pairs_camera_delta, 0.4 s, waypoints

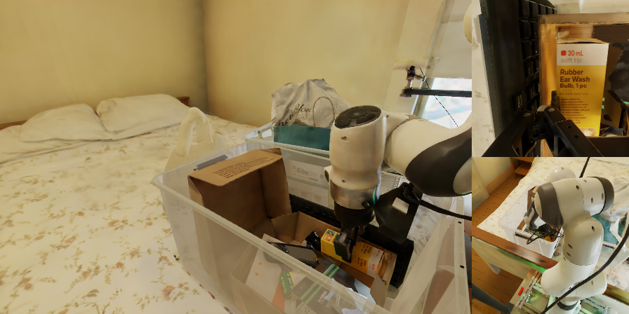R 276 221 547, 22 85 49, -67 49 -56, 52. Camera 449, -2 -91 -41

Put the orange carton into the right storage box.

position x=-1 y=+0 z=+2 rotation rx=+0.3 ry=-0.3 rz=+0.1 grip=+1
